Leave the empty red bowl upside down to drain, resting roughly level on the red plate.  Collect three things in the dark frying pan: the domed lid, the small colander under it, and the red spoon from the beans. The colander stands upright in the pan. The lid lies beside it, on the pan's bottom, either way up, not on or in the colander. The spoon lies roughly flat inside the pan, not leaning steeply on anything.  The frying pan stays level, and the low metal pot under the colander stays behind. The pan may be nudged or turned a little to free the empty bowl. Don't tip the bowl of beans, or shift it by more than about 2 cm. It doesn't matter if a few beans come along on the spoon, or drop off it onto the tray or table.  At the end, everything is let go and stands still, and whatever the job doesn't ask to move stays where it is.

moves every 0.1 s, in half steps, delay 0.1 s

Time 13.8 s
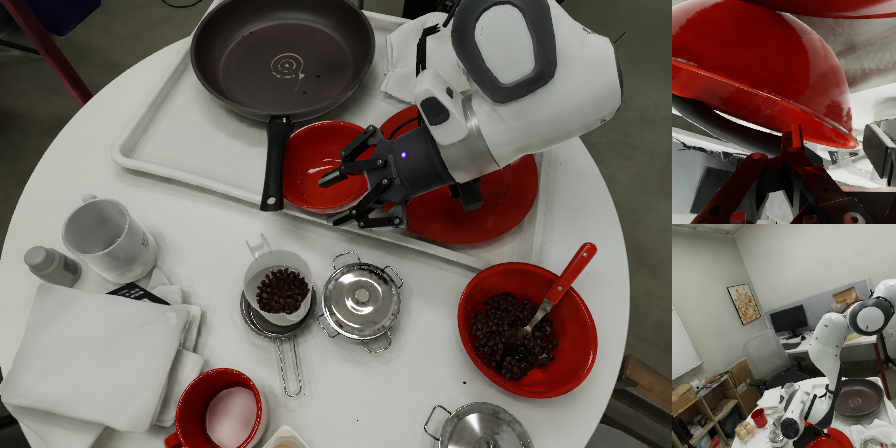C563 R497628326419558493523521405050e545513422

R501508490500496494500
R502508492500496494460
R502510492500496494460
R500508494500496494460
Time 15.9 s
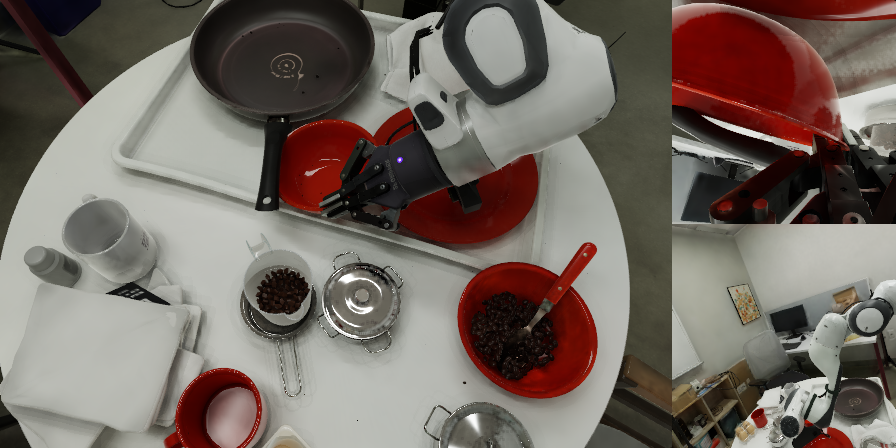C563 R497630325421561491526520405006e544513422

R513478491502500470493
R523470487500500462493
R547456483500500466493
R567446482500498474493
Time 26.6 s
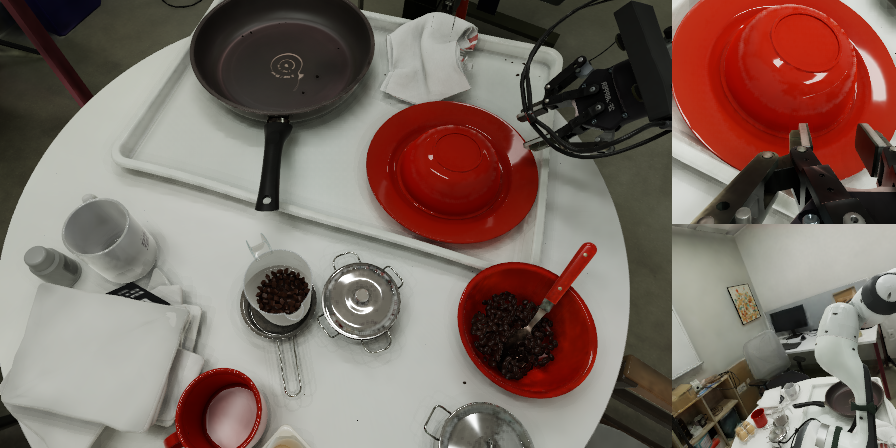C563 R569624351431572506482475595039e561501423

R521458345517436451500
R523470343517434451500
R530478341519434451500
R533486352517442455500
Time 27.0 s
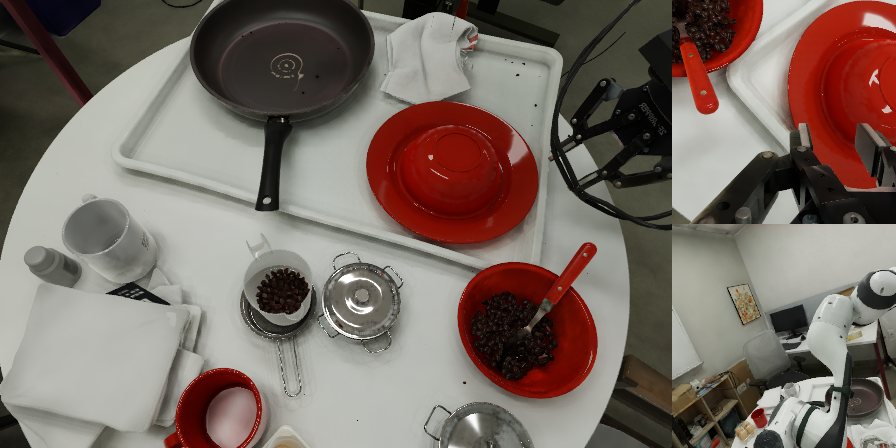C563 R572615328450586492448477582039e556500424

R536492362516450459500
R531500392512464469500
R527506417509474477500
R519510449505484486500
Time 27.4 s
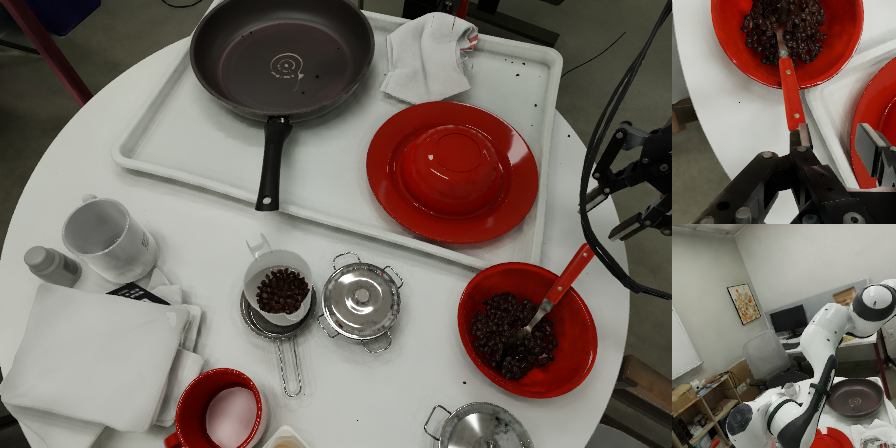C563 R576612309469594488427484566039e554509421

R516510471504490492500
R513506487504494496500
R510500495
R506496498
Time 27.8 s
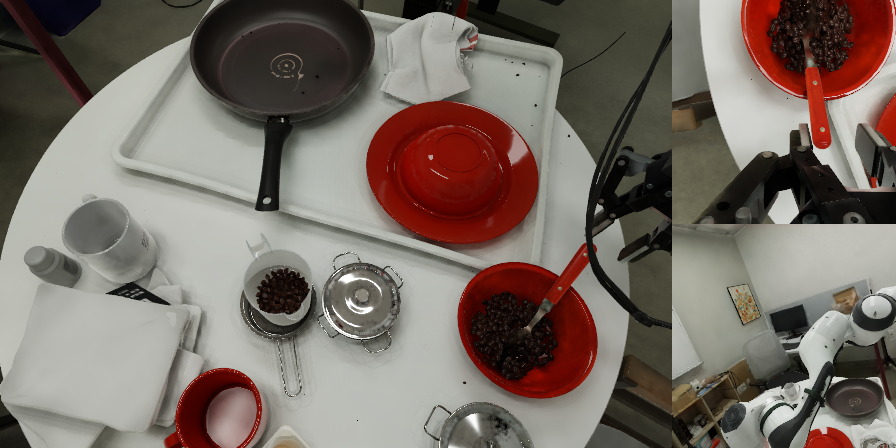C563 R577614304473595487423487563039e555516419

R504494500
R502496502
R502498504
hold
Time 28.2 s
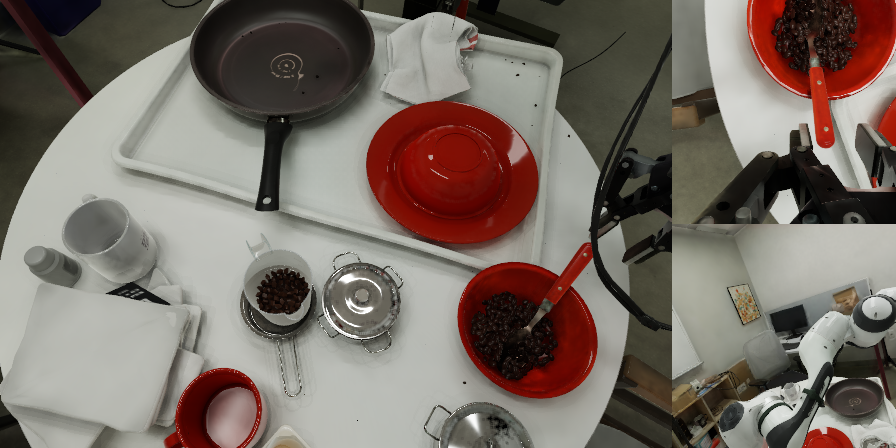C563 R578613304474596488422487561039e556516419

hold
hold
hold
hold
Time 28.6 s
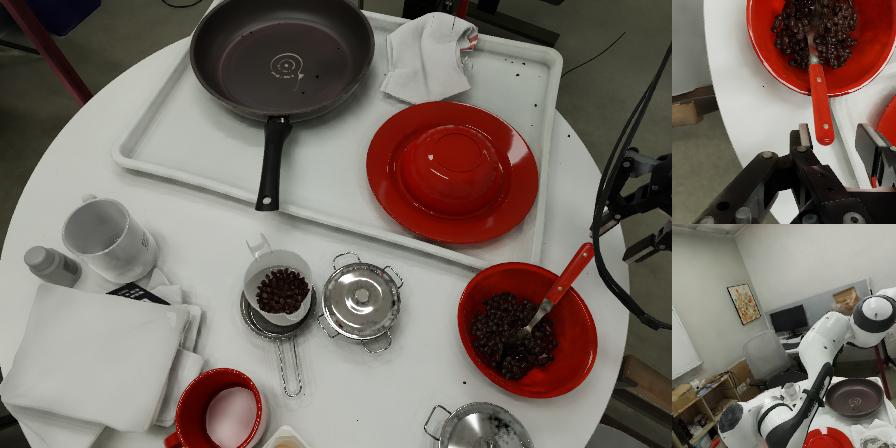C563 R578613304474596488422486561039e556516419

hold
hold
hold
hold
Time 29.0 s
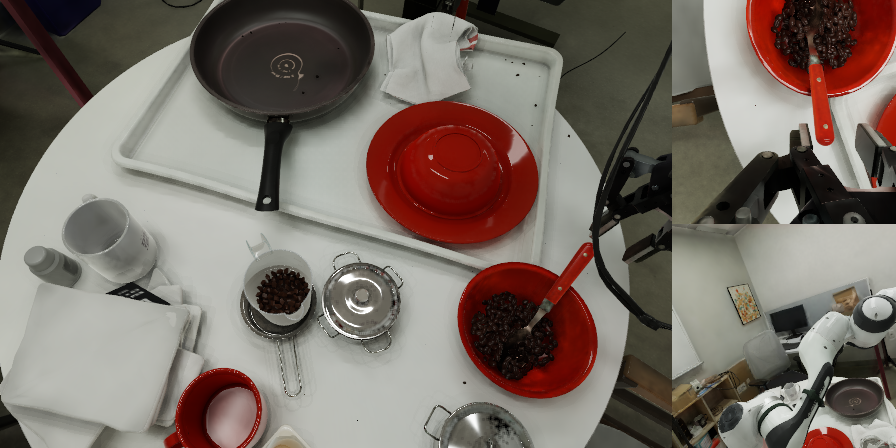C563 R578613304474596488422486561039e556516419

hold
hold
hold
hold
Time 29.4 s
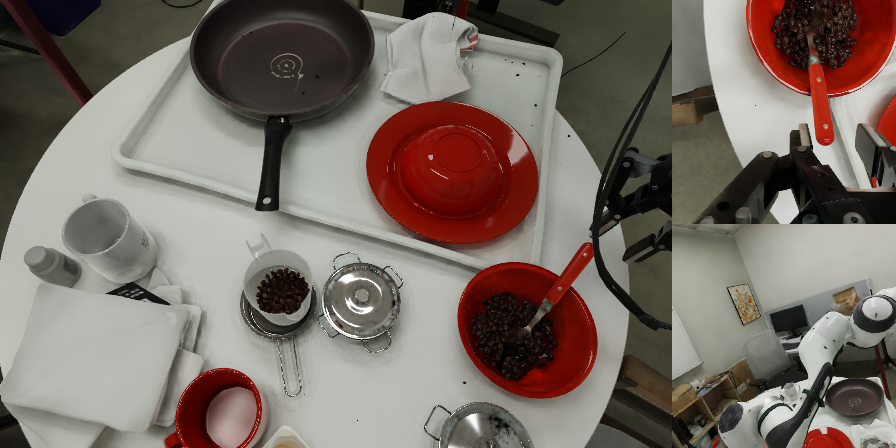C563 R578613304474596488422486561039e556516419

hold
hold
hold
hold
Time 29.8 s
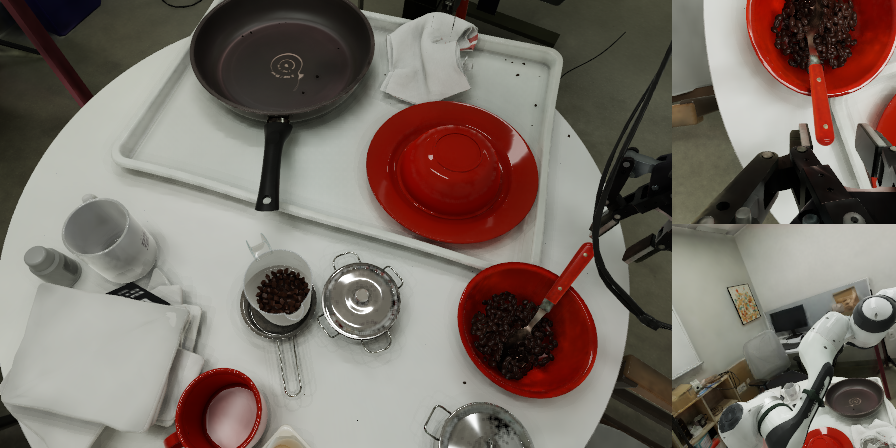C563 R578613304474596488422486561039e556516419

hold
hold
hold
hold
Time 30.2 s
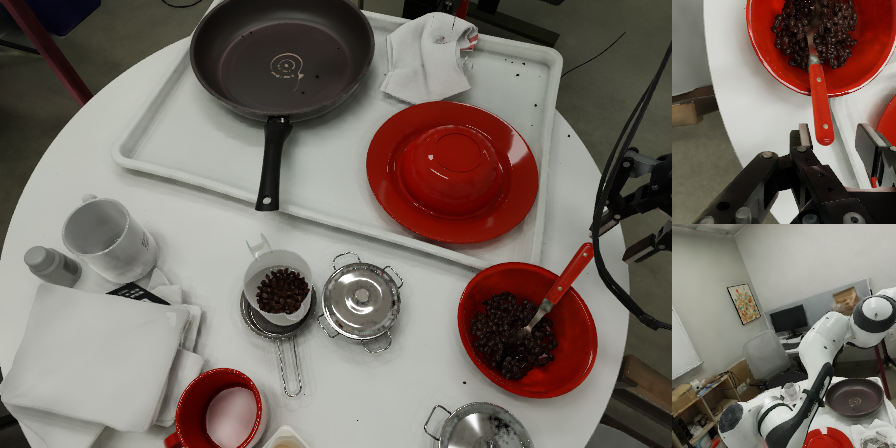C563 R578613304474596488422486561039e556517419

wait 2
R492522498
R486546493
R479572491
R473590484
R477586479
R484572473494498502500
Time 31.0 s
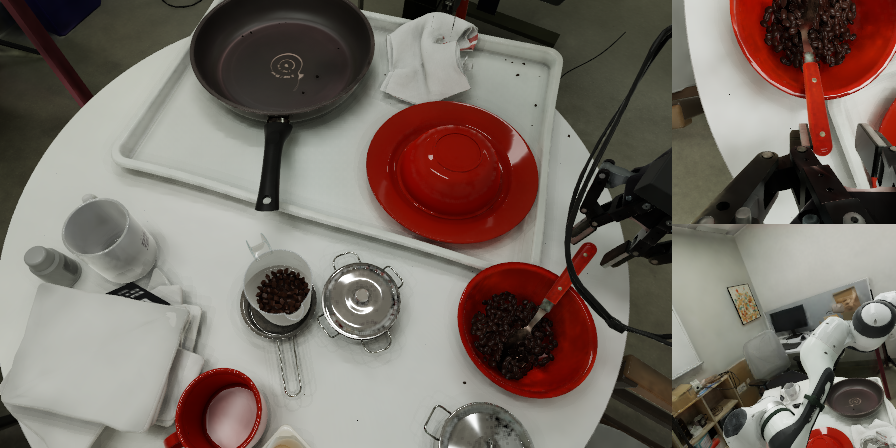C563 R575621306474596491423485562039e556521418

R494546474494496502500
R500522474494496502500
R501508476492496504500
R499502478492496504500
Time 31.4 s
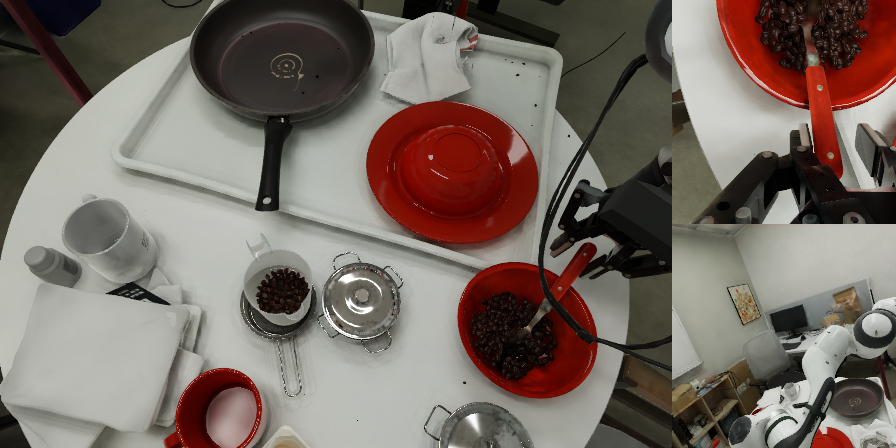C563 R574628305475596492423485563039e557526418

R499502480494496504500
R497504482494496504500
R499506484496496504460
R499506490496496502460
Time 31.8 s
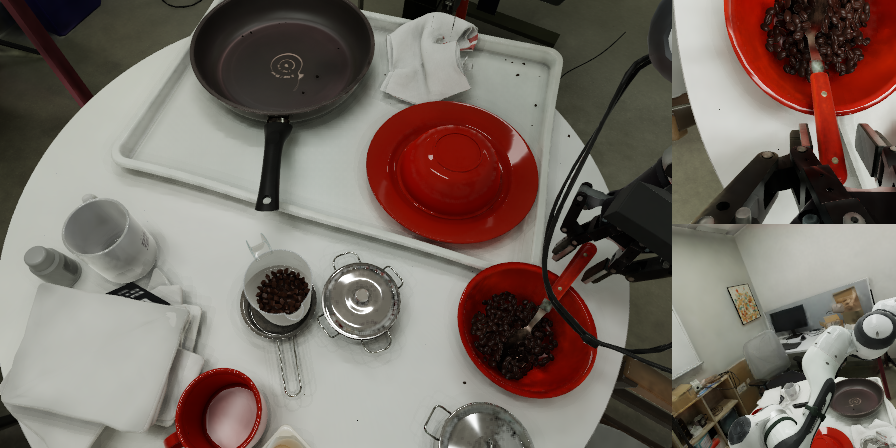C563 R574628303474596490423486562038e558527418

R500506494498498500464
R498504498500498500473
R498500500500500500483
R498500500500500500483
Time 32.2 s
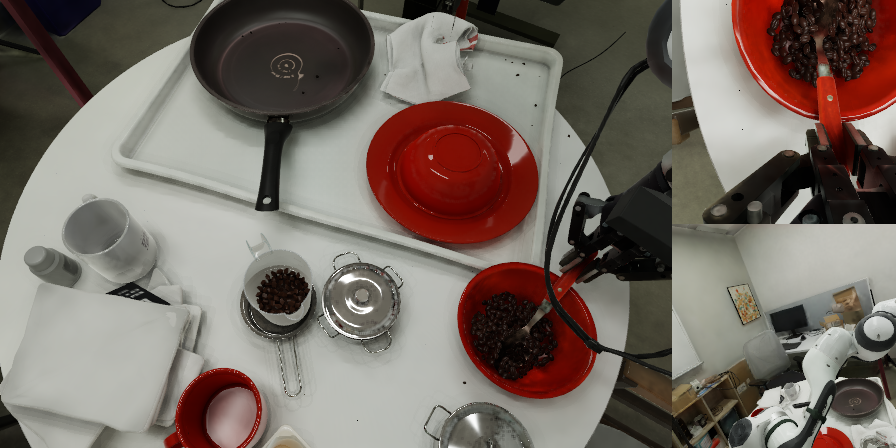C563 R574629302474596488422486561016e559528418

R500500502500500500483
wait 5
R509486513
R517472523
R526446536504500496490
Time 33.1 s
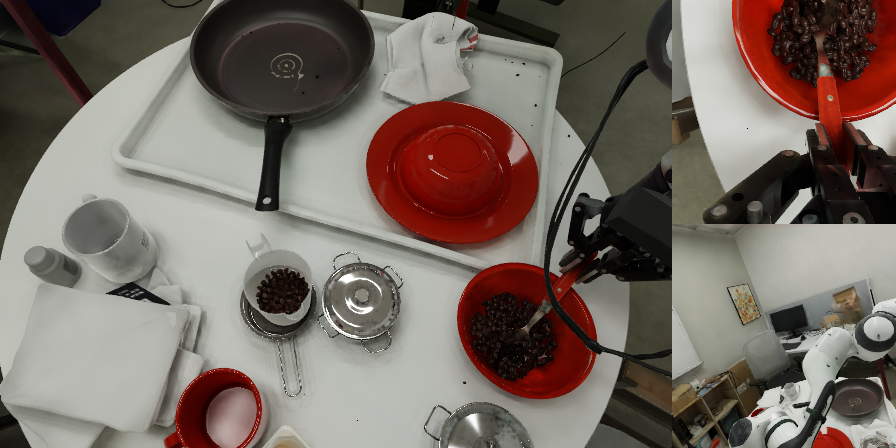C563 R574629302474596488422486561016e558527418

R529420546510502493490
R527396552517502487490
R523382557523504483490
R502382572525514489490
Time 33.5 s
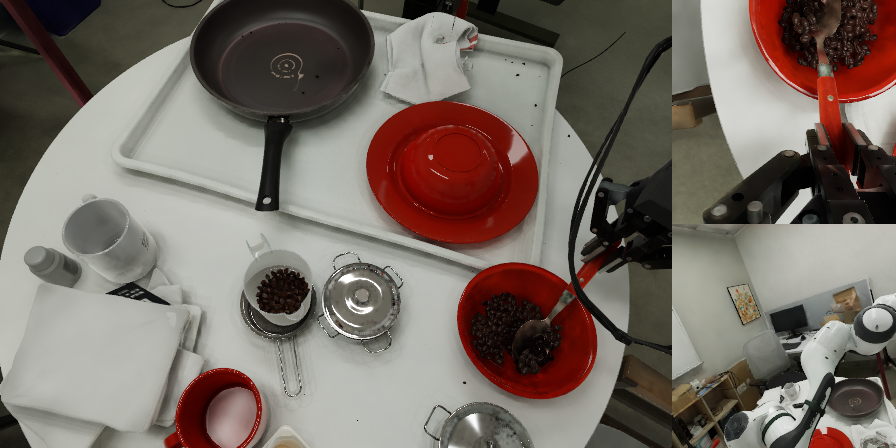C563 R579619304478597490421488561016e557520419

R485386585522522495490
R447412613511546511490
R416432637505566524490
R390462660502582534490
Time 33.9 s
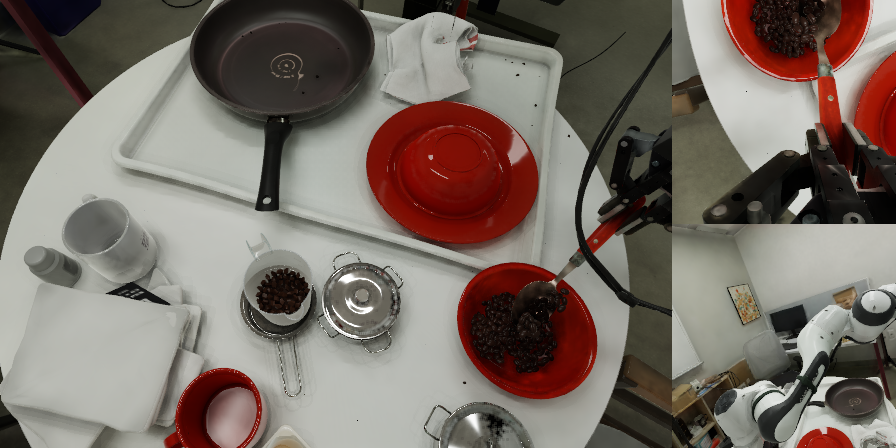C563 R574605311477597498433486573016e552509421

R374482671502590538490
R367500674504594540490
R369508675504596538490
R374512671502596536490
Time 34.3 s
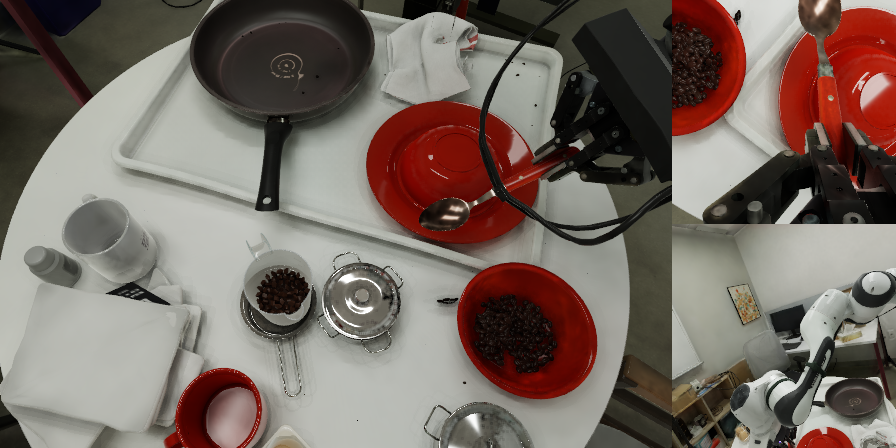C563 R556607330462592512475478594016e546498426

R378512665502596536490
R380510663502598536490
R384508659502598534490
R388512658502596532490
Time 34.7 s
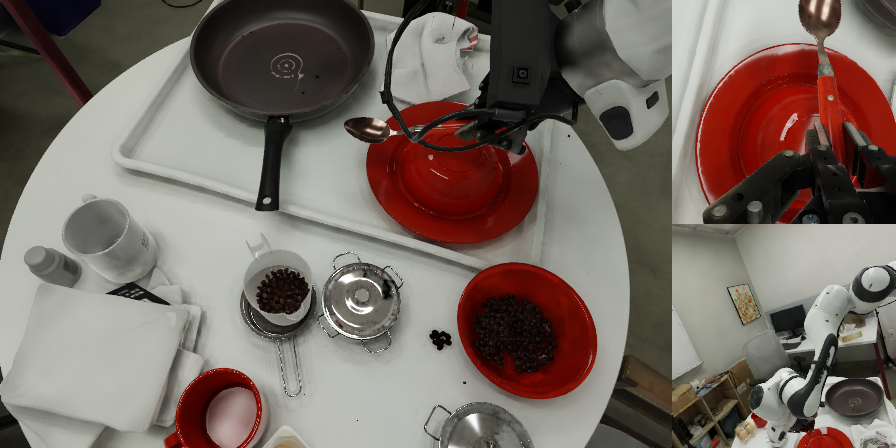C563 R539612347458586528519478596016e543494429

R390514658502594530490
R390520658503592524490
R393526656505590520490
R395532654505588514490
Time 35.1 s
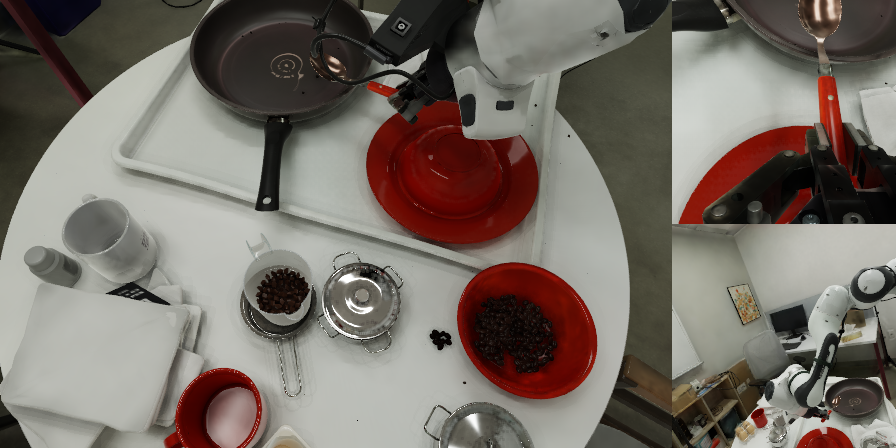C563 R518619369465580549566484573016e535493432

R397538650503586510490
R408542639502580506490
R418546627500572502490
R448536597500556500490
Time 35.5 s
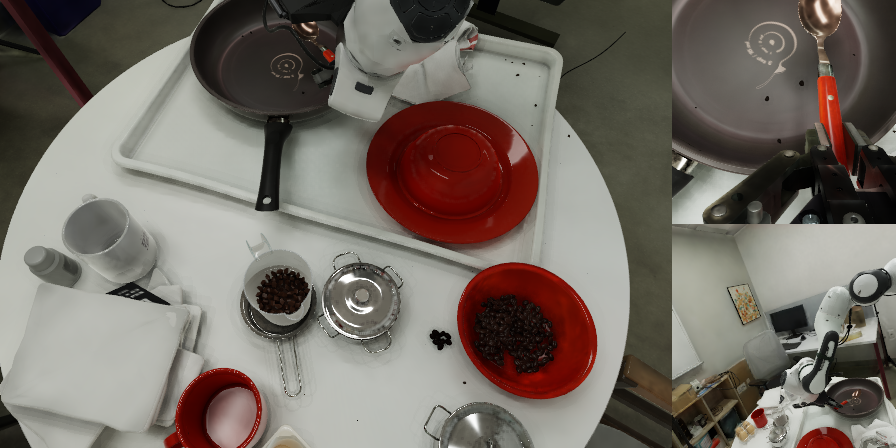C563 R499626388483578560590488542016e525494437

R474528571500542498490
R502514540502526498490
R521502521502516500490
R527496512502510500490
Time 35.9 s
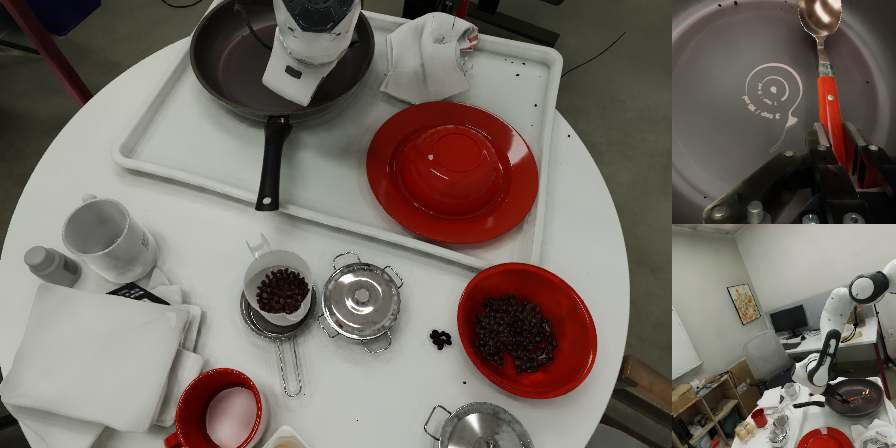C563 R492630396492578561595487528016e520495440

R527494510502508500490
R525494510502506498490
R523494511502506498490
R519494511
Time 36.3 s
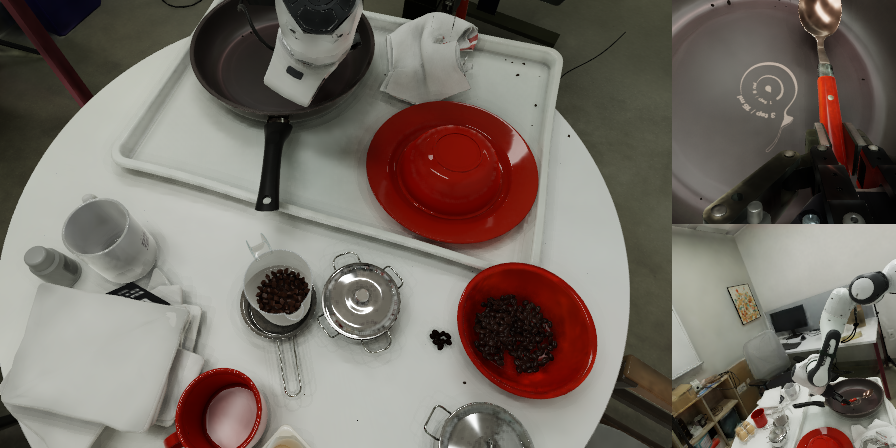C563 R493631396493578562596488526016e520495440

R513492511
R508490506
R504490504
R500490504
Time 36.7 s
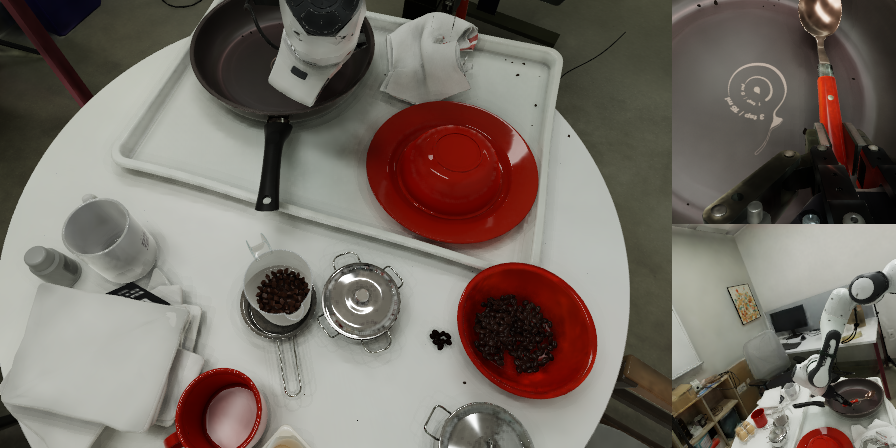C563 R495631397495578562596487524016e520495440

R500490504
R500494504
hold
hold
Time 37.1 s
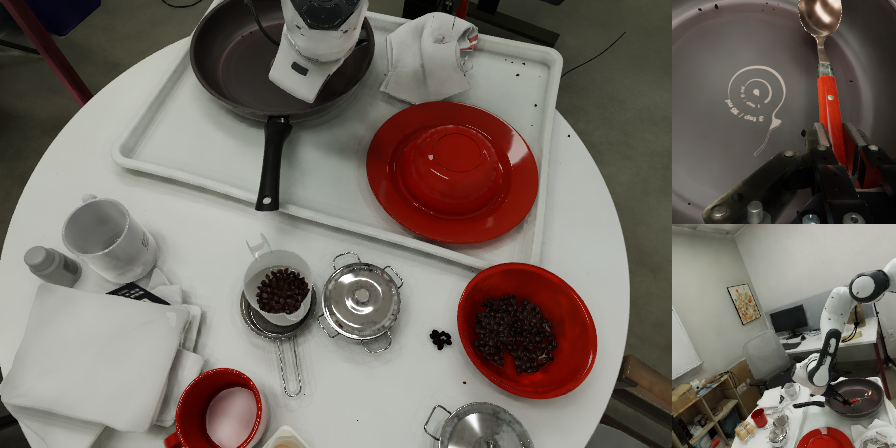C563 R495630397494578562596487525016e520494440

hold
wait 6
R498516498
R498532498
R498548498
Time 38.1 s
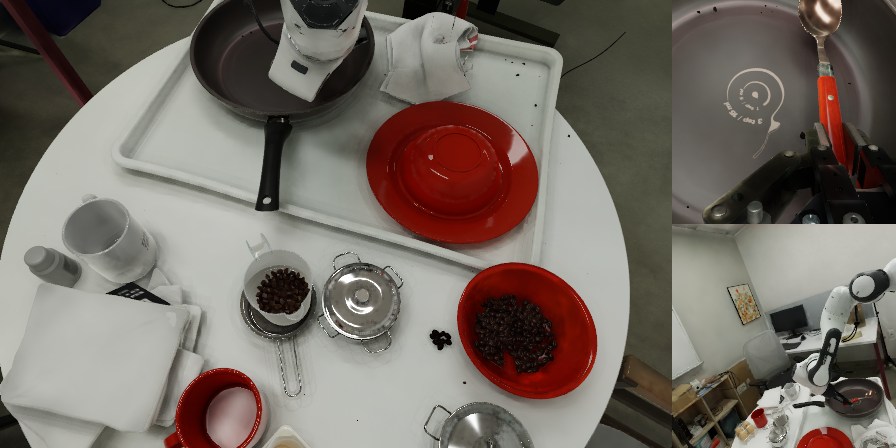C563 R495630398495578562596487524016e520494440

R496564498
R492564494
R487562487
R483548483
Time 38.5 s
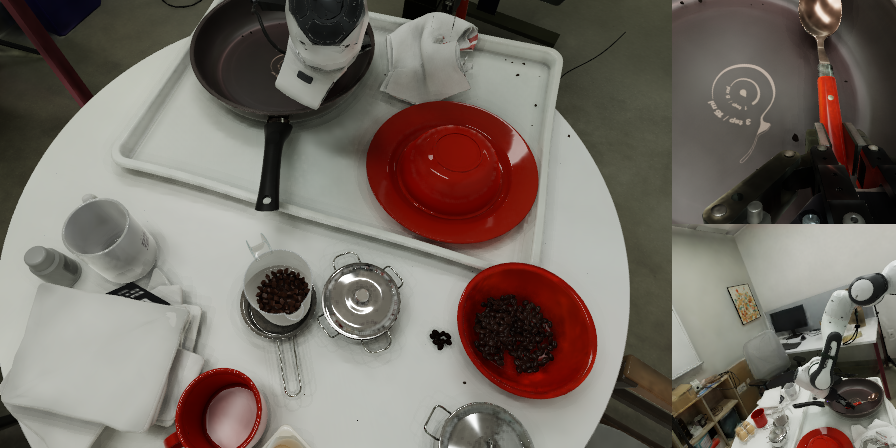C563 R498635399497577564596485523016e519497439

R479534481496498506490
R479524481496498506490
R479520483496498506490
R479520483496496506518
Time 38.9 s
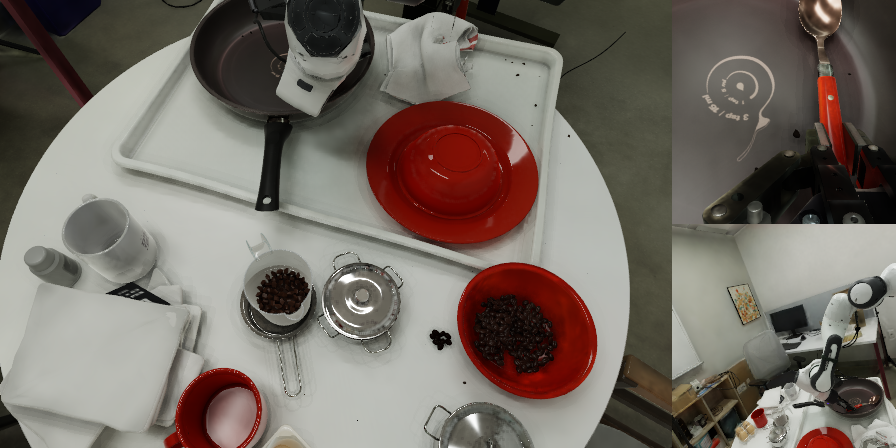C563 R498637399498577564596484523016e518499439

R481520485496496506518
R483518487498496506518
R488514491498498504509
R494508494
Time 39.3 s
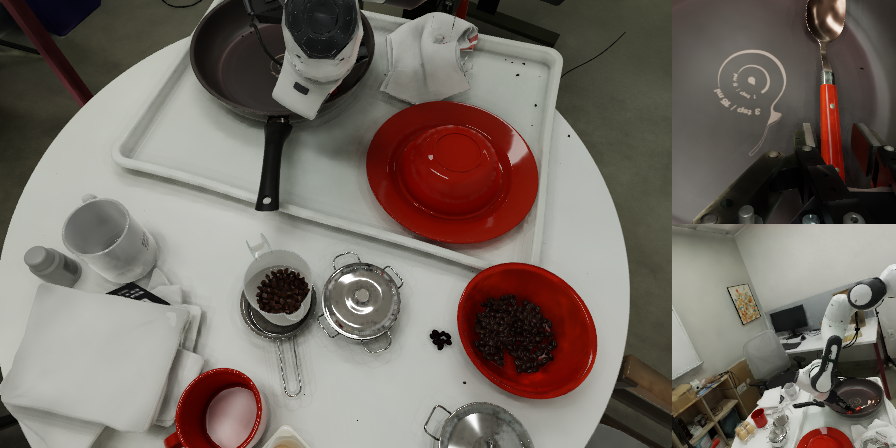C563 R496639398496578562596486524034e518500438

R498504496
hold
hold
hold
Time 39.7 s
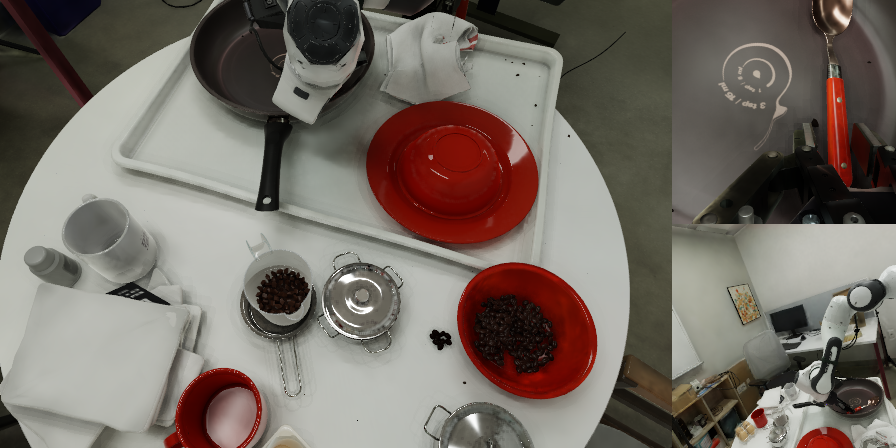C563 R495640397495578562596487524034e519501438

R500496502
R500496502
R500496502
R500498502
R500498502
R500496502
R502468496
R503440488
R509412444490504499500
R520390407480508499500
R534394368468512496500
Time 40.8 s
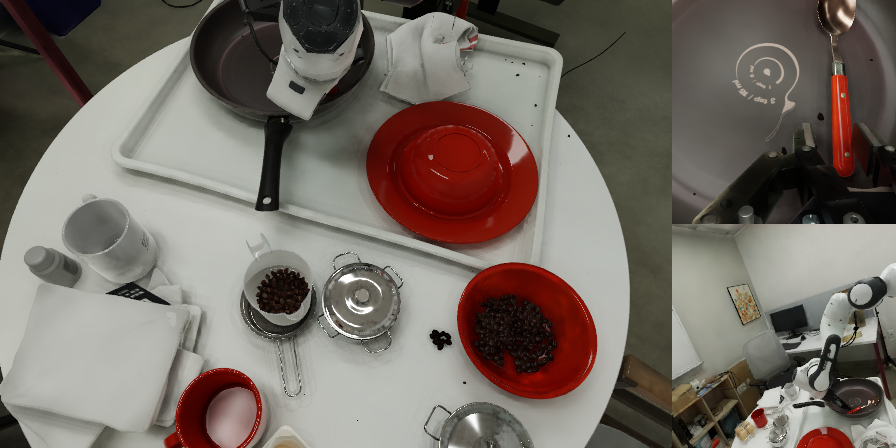C563 R494635392494581559596490524034e520499438

R539408346460514496500
R540434334452516495500
R538454328448518495500
R538470326446520495500
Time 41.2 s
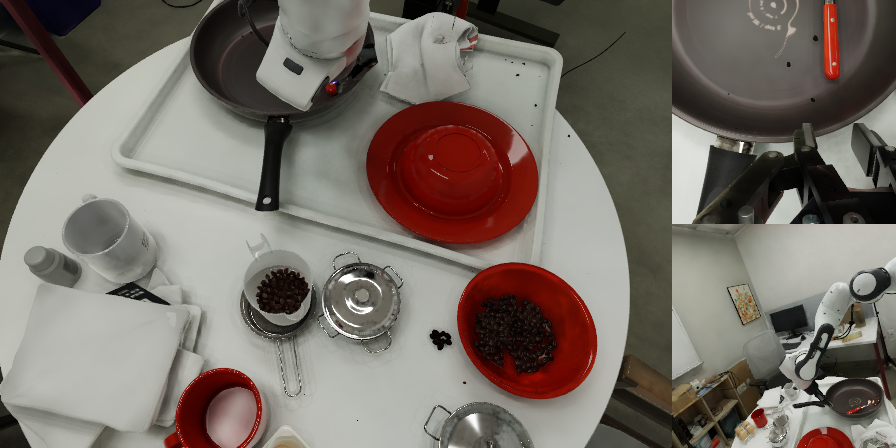C563 R498621369496591540598495521034e522493439

R537476322446522495500
R539480318446520495500
R539484312446520493500
R537490310448520493500
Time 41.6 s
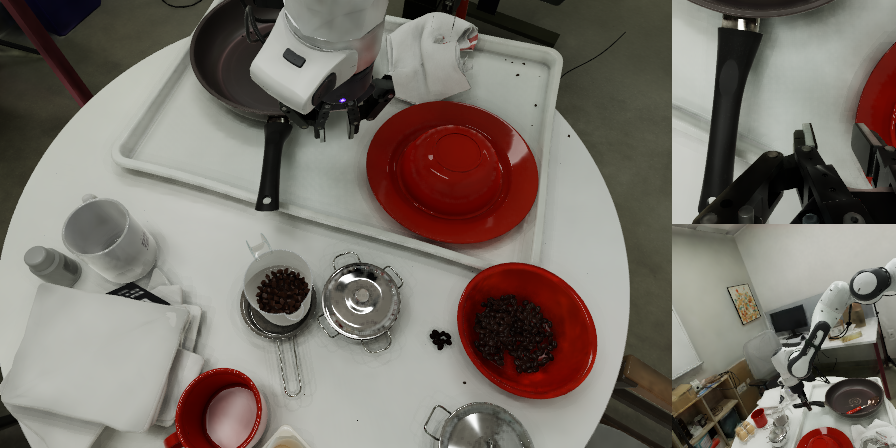C563 R502616342498599513599501514034e524494438

R536494308450518491500
R531498314454518491500
R529502319458516492500
R523506355466514492500
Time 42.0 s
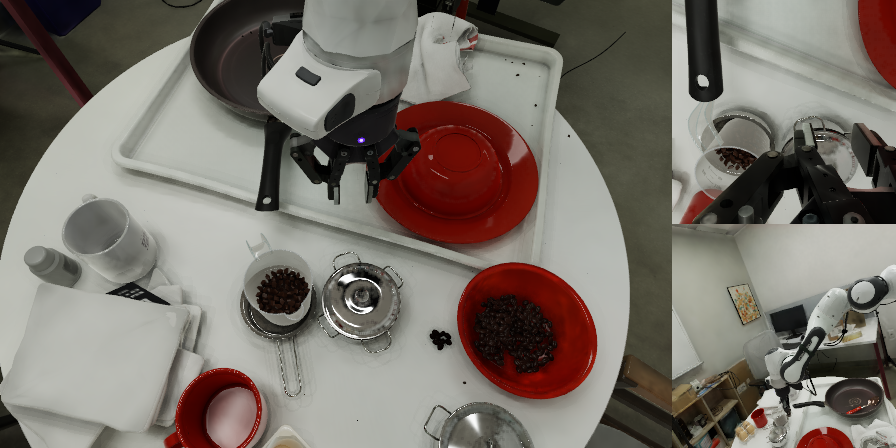C563 R506612316498599488600502506034e526501433

R515508387474510492500
R506510428484508493500
R499510458492506494500
R495508476496504494500
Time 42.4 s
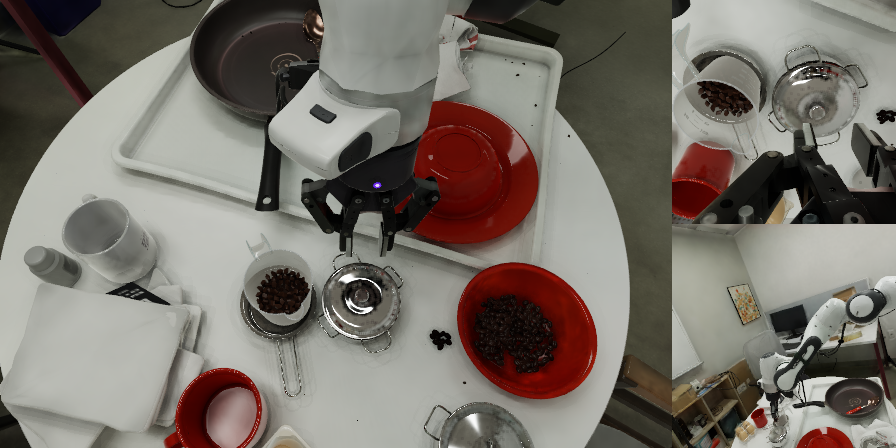C563 R509612301499597476600502502034e529510428

R497506484496504496500
R501504490498502494500
R504504492
R504506492
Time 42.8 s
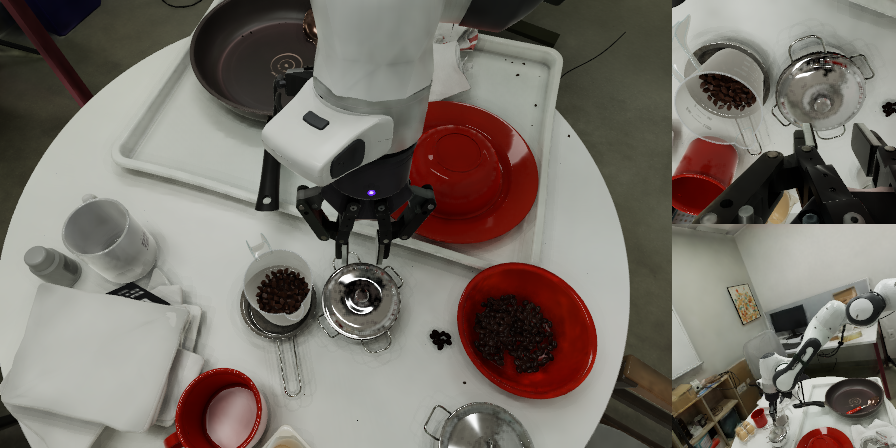C563 R508613300499597475600501501034e529513427

R504506496
R504504498
hold
hold
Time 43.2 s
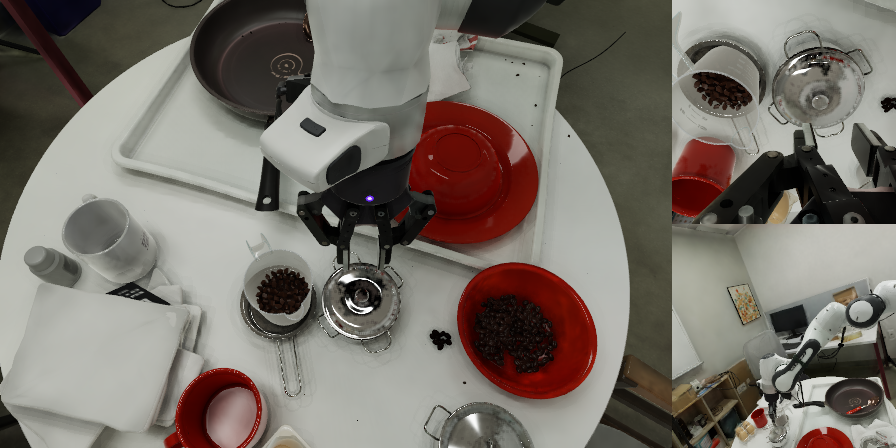C563 R509614298501596474600499500034e529514427

R500498504
R500498506
R500498504
R500498504
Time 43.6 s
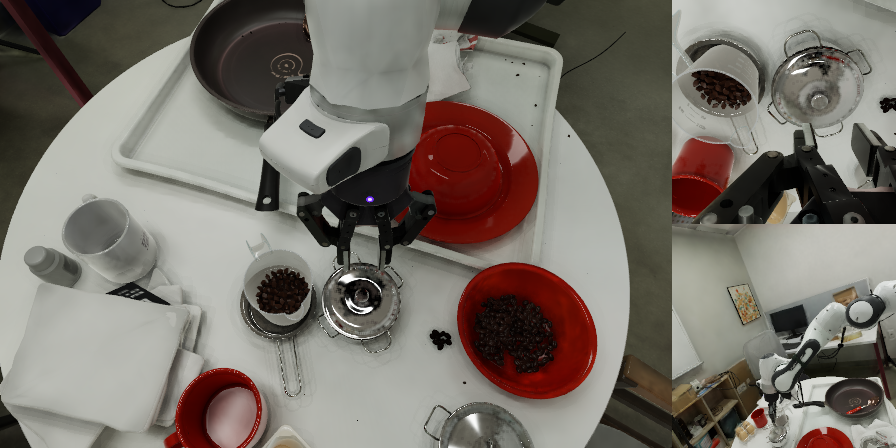C563 R509613299501597474600499501034e529515427

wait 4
R500524496
R501552488
R501582480
R500604470
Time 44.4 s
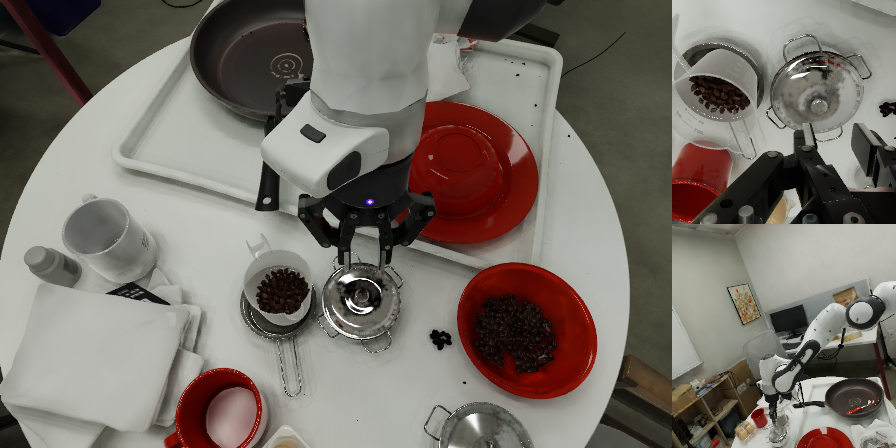C563 R509616299501597475600499501034e529517427

R496600468
R492586467
R490554471496502506500
R489526477496502506500
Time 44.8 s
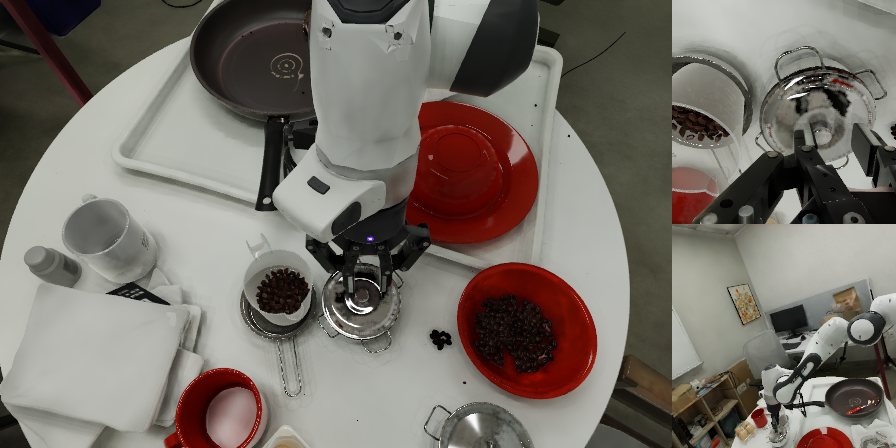C563 R511629297503597476600497501034e532530424

R489508483498502506500
R489500487
R488500491
R490504493
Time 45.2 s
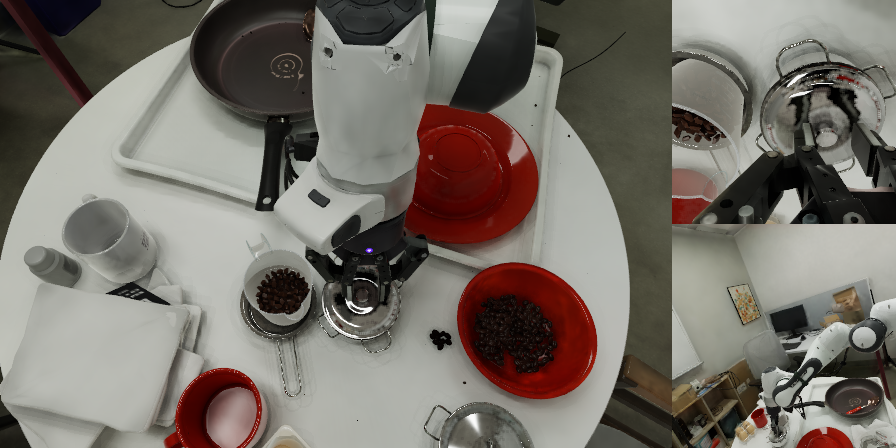C563 R510630295502597475600498501034e534535423

R494508496498500504466
R498508498500500502466
R498506500500500502469
R498502498498500500479
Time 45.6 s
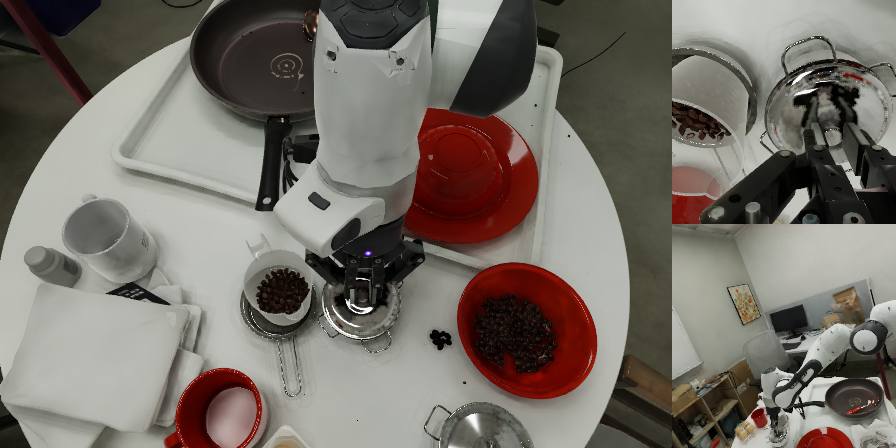C563 R509631294500597475600500501018e535537423

R500500500500500500484
R500500502500500500484
R500500502500500500484
R504476502
R508454502
R507406514500502500490
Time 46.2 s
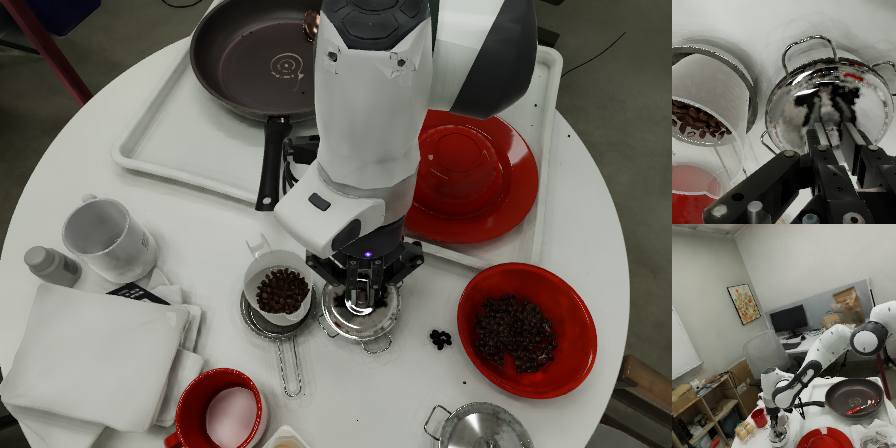C563 R509631294500597475600500501016e535536423

R506366530
R494338564502508498490
R482328597504510498490
R471362649506514498490
